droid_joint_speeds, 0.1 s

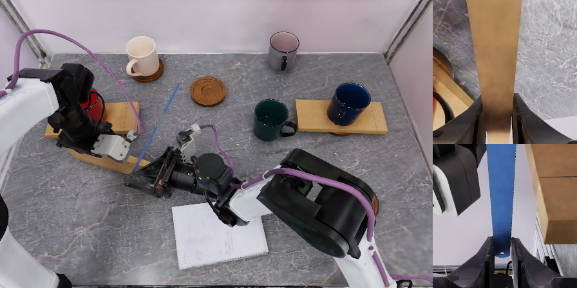R joints 53 128 57 70 -19 90, 254 183 119, 31 95 -2, -2 -1 -100, 12. L joints -3 105 79 -64 0 104, 348 320 85, 2 2 -100, -95 31 -1, 16. Camera 1 -5 718, 49 0 -87, 0 -100 -1

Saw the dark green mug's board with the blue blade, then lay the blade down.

[0.00, 0.13, 0.01, 0.10, 0.00, 0.00, 1.00, 0.00, 0.02, 0.02, -0.02, 0.00, 0.00, 1.00]
